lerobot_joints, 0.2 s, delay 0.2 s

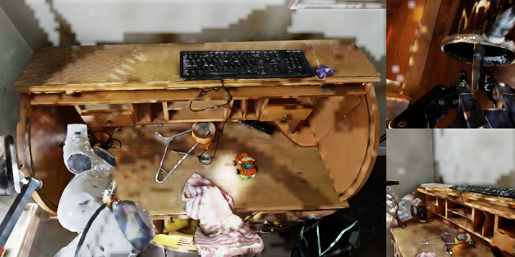R joints 41 71 -12 -65 -17 197 11, 725 567 296, 68 53 -51, -69 69 -20, 26. Camera 221 21 1082, 57 1 -82, 3 -100 0
{"j1.pos": 41.5, "j2.pos": 71.4, "j3.pos": -11.5, "j4.pos": -64.9, "j5.pos": -17.2, "j6.pos": 197.5, "j7.pos": 11.4, "grip.pos": 29}

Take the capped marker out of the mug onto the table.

{"j1.pos": 42.2, "j2.pos": 71.5, "j3.pos": -12.5, "j4.pos": -65.0, "j5.pos": -16.0, "j6.pos": 197.4, "j7.pos": 11.5, "grip.pos": 0}
